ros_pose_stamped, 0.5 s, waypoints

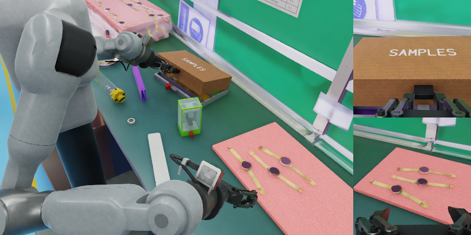R 297 -467 186, 76 28 -59, 37 -93 4, 89. L 474 168 120, 76 14 -63, 17 -98 -1, 30. Camera -64 -776 793, 38 65 -66, 87 -50 0
right_pose: {position: {x: 0.2968, y: -0.4666, z: 0.1863}, orientation: {x: -0.872, y: -0.178, z: -0.450, w: 0.067}}
right_gripper: {position: 0.0894}
left_pose: {position: {x: 0.4738, y: 0.1679, z: 0.1202}, orientation: {x: -0.900, y: -0.077, z: -0.427, w: 0.040}}
left_gripper: {position: 0.0301}

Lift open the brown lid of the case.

left_pose: {position: {x: 0.5339, y: 0.1787, z: 0.1952}, orientation: {x: -0.914, y: -0.082, z: -0.397, w: 0.034}}
left_gripper: {position: 0.0239}
